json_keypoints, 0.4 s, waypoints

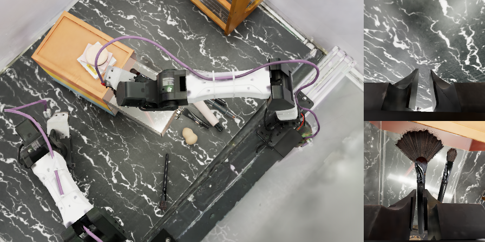R 328 -22 182, 54 7 -84, 40 -90 18, 13. L 368 271 90, 12 -10 -99, -65 -76 0, 20. Camera 46 119 1264, 14 -15 -98, -71 -70 0
{"right": {"points": [263.4, -30.9, 282.5, 321.5, -7.0, 178.9, 334.9, -36.9, 184.9]}, "left": {"points": [353.6, 283.3, 208.3, 354.9, 256.1, 89.7, 380.4, 286.4, 89.7]}}

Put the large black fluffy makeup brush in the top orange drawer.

{"right": {"points": [263.0, -23.3, 273.2, 335.5, -0.8, 179.8, 342.9, -19.1, 183.3]}, "left": {"points": [354.0, 284.1, 207.2, 355.3, 256.4, 88.8, 380.9, 285.9, 88.6]}}
